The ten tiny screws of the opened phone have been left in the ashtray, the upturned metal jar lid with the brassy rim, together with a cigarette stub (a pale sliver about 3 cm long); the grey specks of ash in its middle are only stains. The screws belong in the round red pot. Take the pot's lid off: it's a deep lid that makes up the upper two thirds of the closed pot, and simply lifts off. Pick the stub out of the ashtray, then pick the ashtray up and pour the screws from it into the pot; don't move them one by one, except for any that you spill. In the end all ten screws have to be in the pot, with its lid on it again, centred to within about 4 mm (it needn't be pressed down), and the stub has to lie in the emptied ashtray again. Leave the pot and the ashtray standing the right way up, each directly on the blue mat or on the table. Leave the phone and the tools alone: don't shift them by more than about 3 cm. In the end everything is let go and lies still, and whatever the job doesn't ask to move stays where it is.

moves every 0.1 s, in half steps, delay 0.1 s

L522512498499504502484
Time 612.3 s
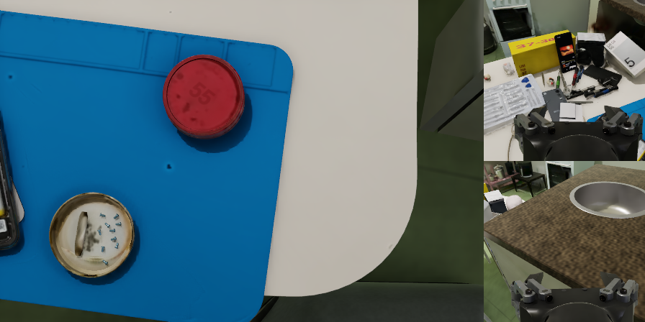C582 R655619281467560573592504538090e653591140 L409623284543558569586498449090e427593157

L544526498499506502484
L560536496497510501489
L566538497497510501500e508478481
L565538498498510504500e506474481
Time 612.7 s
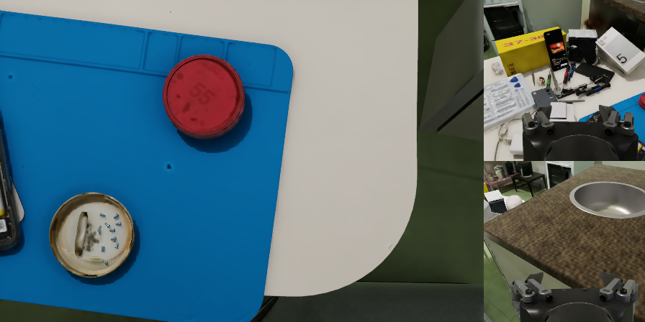C582 R655619281467560573592504538090e653591140 L417628283545559567584498445075e428593155

L542530493497508503500
L543526496497508501500
L553534496499508502500
L567540495499510502500
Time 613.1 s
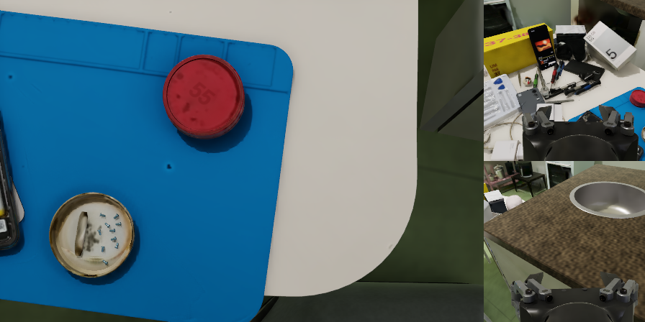C582 R655619281467560573592504538090e653591140 L427634283548560564580499440075e429590153

L545526496497506501500
L546524497497508501500
L555534498498508504500
L566540497498510504500
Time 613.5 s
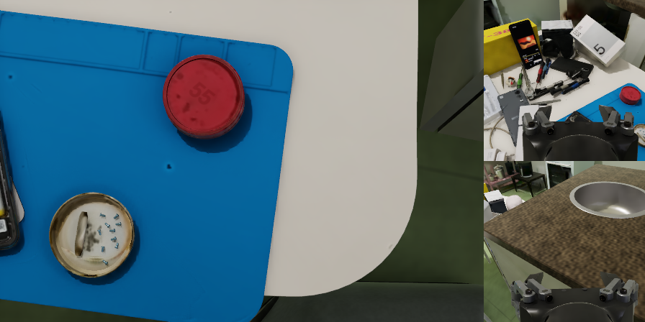C582 R655619281467560573592504538090e653591140 L437640283550562560577499436075e430591152

L547524495499508502500
L547524495500508500500
L555532498499508502500
L566538497497510501500
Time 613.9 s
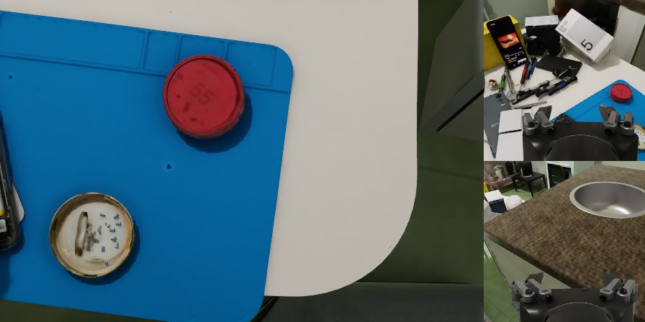C582 R655619281467560573592504538090e653591140 L447646282553563557574500432075e430591152

L546524497497508501500
L548524498499508502500
L556532499499510502500
L571536496497512501500
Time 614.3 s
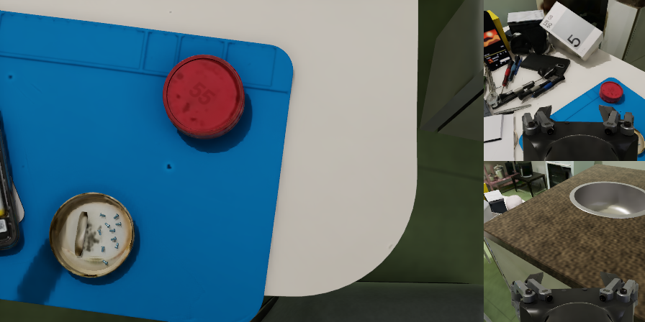C582 R655619281467560573592504538090e653591140 L457652282555564553570500428075e430591152

L546522499499508502500
L546522497499508502500
L555532498499508502500
L569536495499512502500
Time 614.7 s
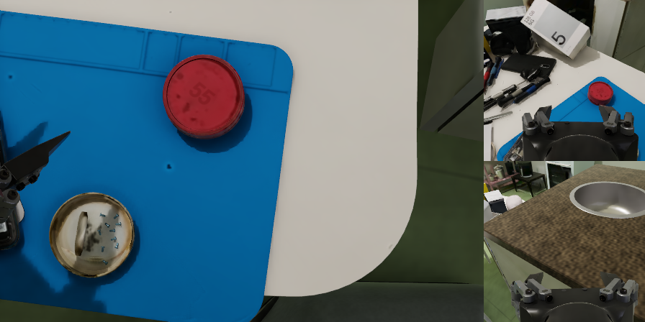C582 R655619281467560573592504538090e653591140 L467658281557566550566500425075e428591155

L547522495499508502500
L542518498498506499500
L541524499499506502500
L545524496499508502500
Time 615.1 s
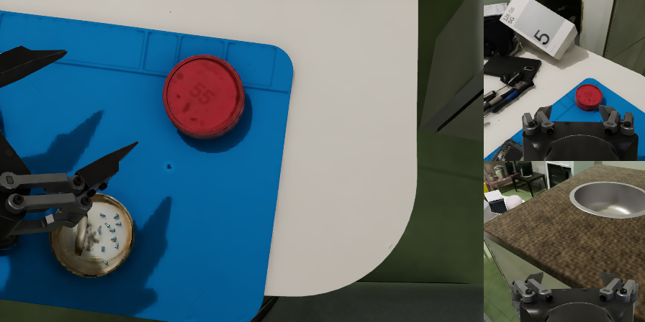C582 R655619281467560573592504538090e653591140 L477664281558567546562500421075e425591158

L538518496498506499500
L522510498
L515510500499504502500
L517510500
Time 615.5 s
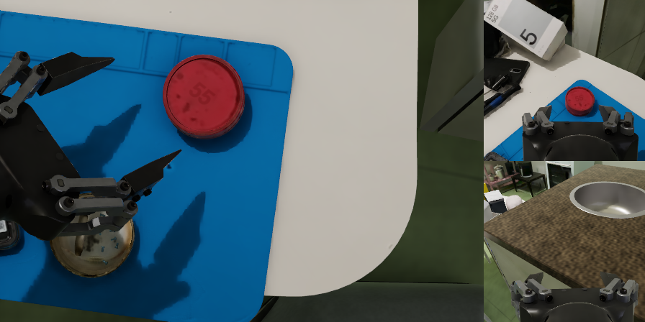C582 R655619281467560573592504538090e653591140 L483667280560567544559500419075e424592161

L518508499
L516508498
L513506501500504500500e490494513
L511506500e490494513
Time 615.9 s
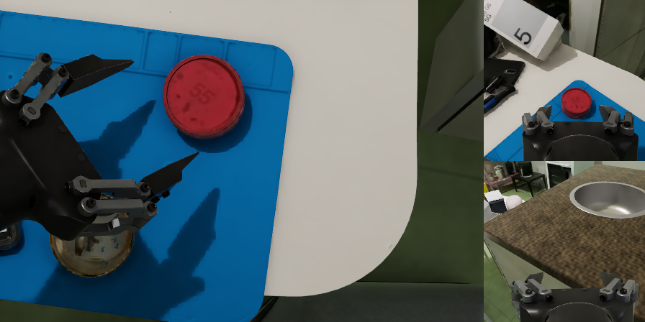C582 R655619281467560573592504538090e653591140 L486669280560568543558500419075e423592163

L509506499
L511506500
L510504502
L506502500
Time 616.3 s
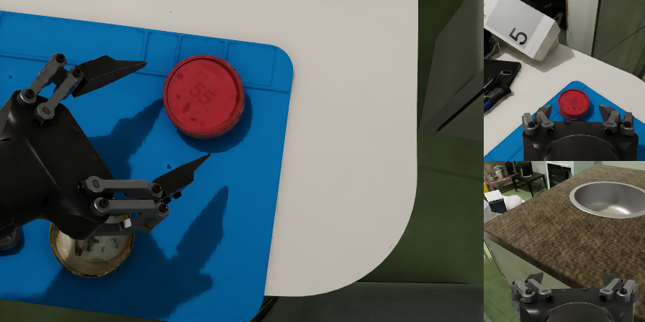C582 R655619281467560573592504538090e653591140 L488670280561568542557500418075e421591164

hold
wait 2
L511502511499502502495
L521506522499502502495
L522512520500500500495
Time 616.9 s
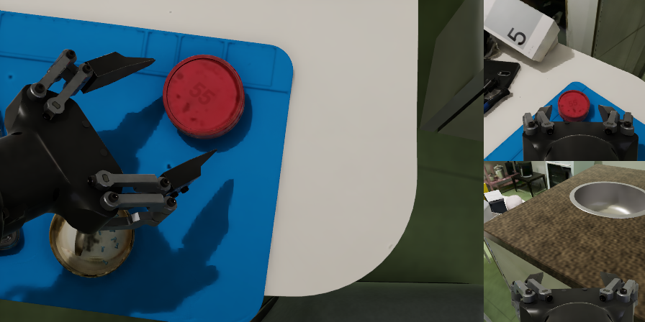C582 R655619281467560573592504538090e653591140 L489670282560568542557500418072e420592167

L517522511
L509524504
L506520502
L504514502
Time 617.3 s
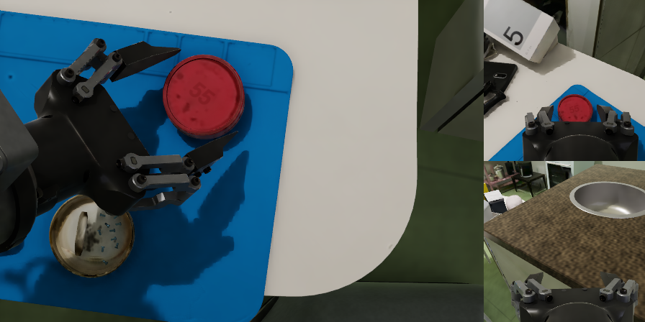C582 R655619281467560573592504538090e653591140 L492674284560568542557500418069e418593172

L501510503
L499506502500502500479
L499502502502500501479
L500500500500500500486
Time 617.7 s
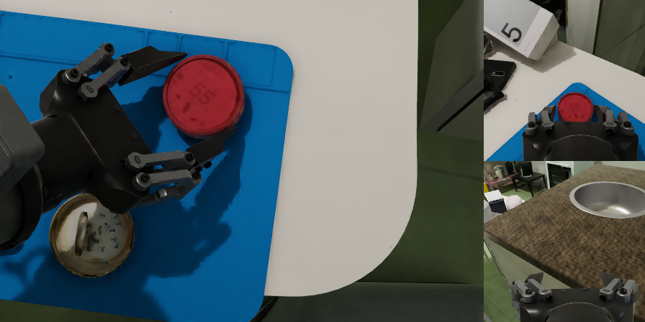C582 R655619281467560573592504538090e653591140 L493676284560568542557500418058e418594173

L501500498501500498494
L501502498501500498494
L501502498500500500494
L501490498498500499504
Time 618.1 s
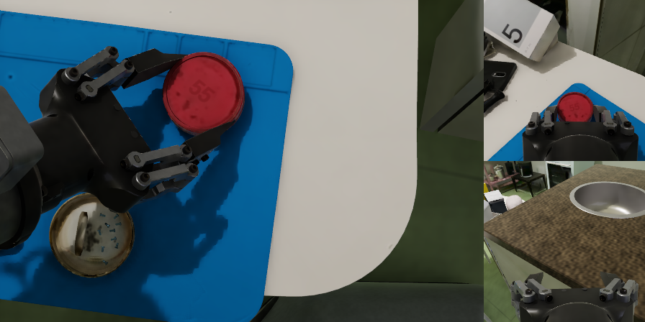C582 R655619281467560573592504538090e653591140 L493676285560568542557501418054e418594173

L501478498
L500468496
L499464491
L499480465
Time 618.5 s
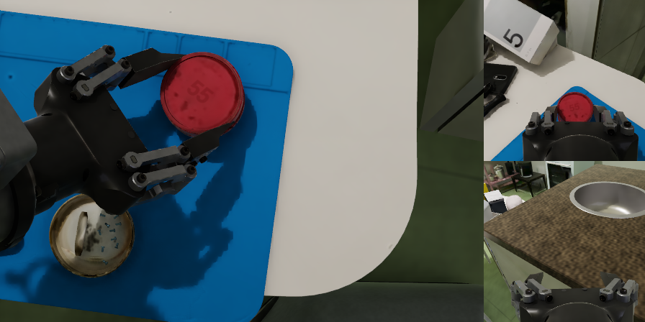C582 R655619281467560573592504538090e653591140 L492672284560568541557500418054e419593170

L500496442
L501504444
L498506456
L499510461
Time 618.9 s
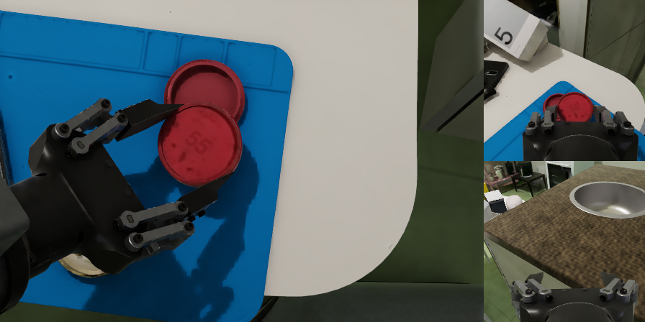C582 R655619281467560573592504538090e653591140 L492671274560568541557500418054e424590160

L498512462
L499508470
L500504485
L500508494
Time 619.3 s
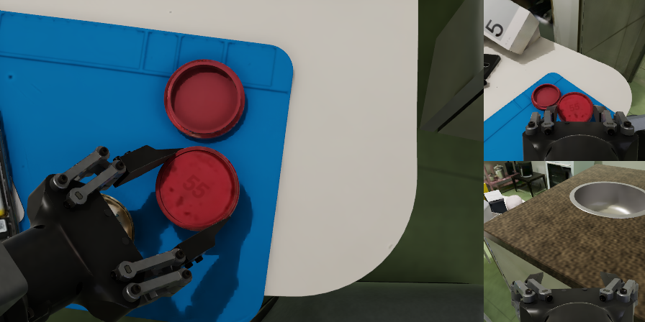C582 R655619281467560573592504538090e653591140 L492673268560568541557500418054e427587154

L501512498
L500514500
L499512502
L499512502
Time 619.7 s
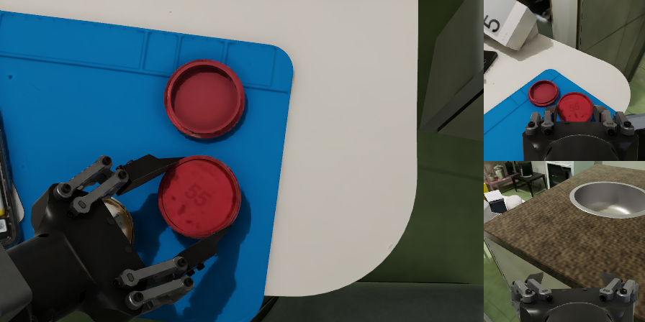C582 R655619281467560573592504538090e653591140 L492675267560568541557499418054e427588154

L499512502
L499510502
L499508502
hold
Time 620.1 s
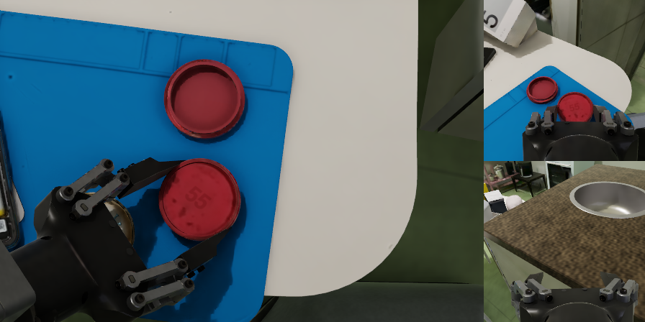C582 R655619281467560573592504538090e653591140 L492678266560568541557499418054e427588155

hold
hold
hold
hold
hold
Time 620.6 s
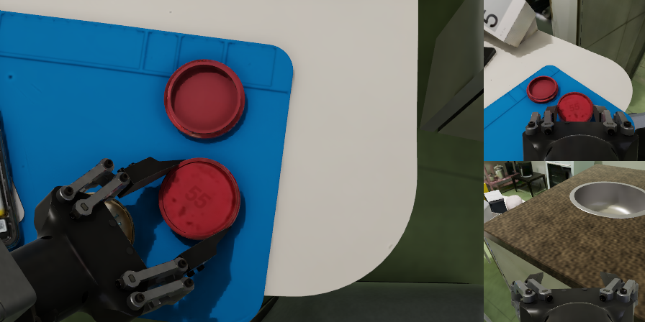C582 R655619281467560573592504538090e653591140 L492678267560568541557500418054e427588155

hold
L500498500502500501516
L500498500502500501516
L495486496497496501512
L489472495497490501500
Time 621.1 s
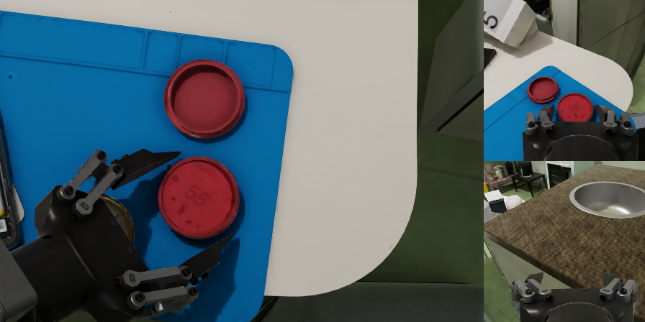C582 R655619281467560573592504538090e653591140 L492677267560568542557500418068e428588154

L477476488497480503460
L464490481493472506460
L459496479491468505460
L460498482491468505474
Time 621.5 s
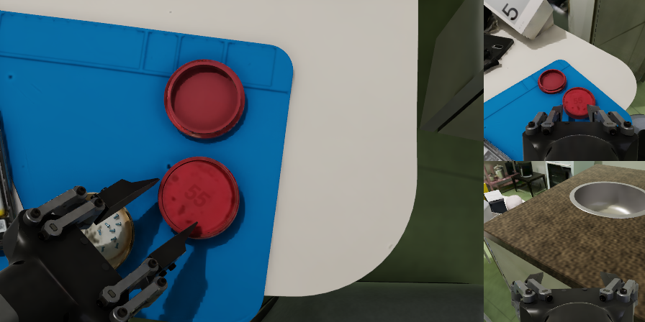C582 R655619281467560573592504538090e653591140 L486674264551572548569499428033e434585146

L460500482493468508486
L460498482493468506495
L479498487495482502500
L480498490497484503500
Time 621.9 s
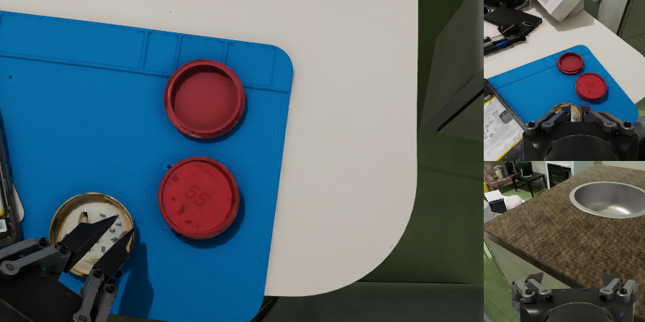C582 R655619281467560573592504538090e653591140 L478674261537576553583499445014e444582137

L474498489496480505500
L476500486494480504500e519482484
L488498493497490501500e502480496
L490500492497492501500
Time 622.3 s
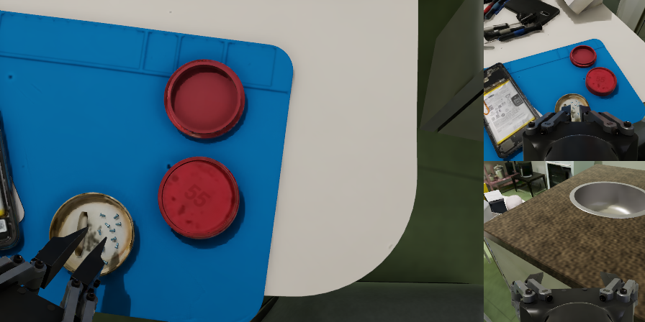C582 R655619281467560573592504538090e653591140 L473674259528578555589499455014e449581133

L485500494497490503500
L488500493497490501500
L489498495499492502500e496480498
L490500494497492501500e490476503
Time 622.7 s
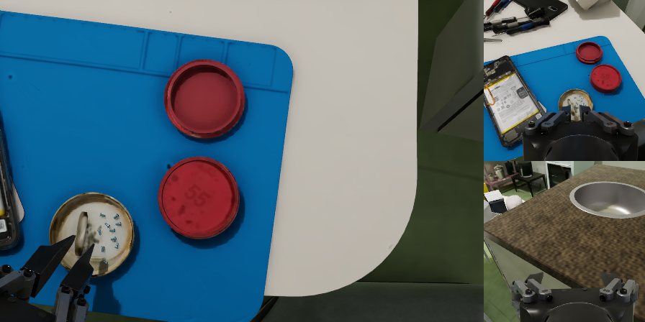C582 R655619281467560573592504538090e653591140 L471674258524580556592500461014e450579132

L492500493497494501500
L490500494497492503500
L493500495499494502500
Le492488503
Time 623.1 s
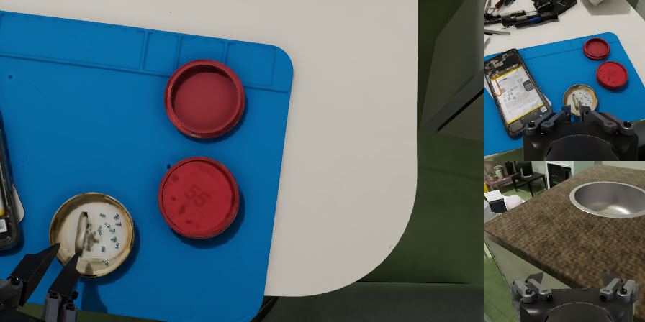C582 R655619281467560573592504538090e653591140 L469675256520581556594500466014e450577132

Le490488504
hold
hold
hold
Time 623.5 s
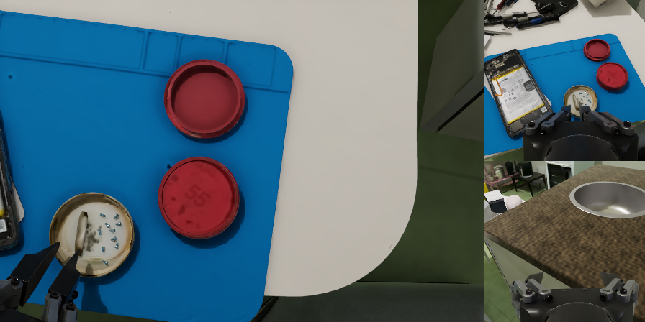C582 R655619281467560573592504538090e653591140 L469674256519580556594501467014e449576133

L506506507498490499500
L511514515498480499500
L516514519503488499500e487524512
L513516512e468502520
L504516502
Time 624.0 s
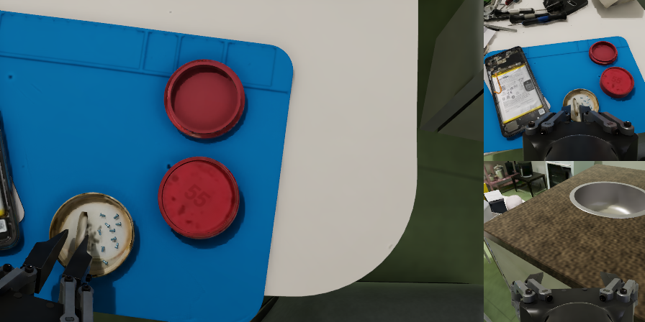C582 R655619281467560573592504538090e653591140 L470677259514580558597501475014e449580133

L501512498
L501506503500498500492e480494511
L500504500498498499492e482492512
L500504496
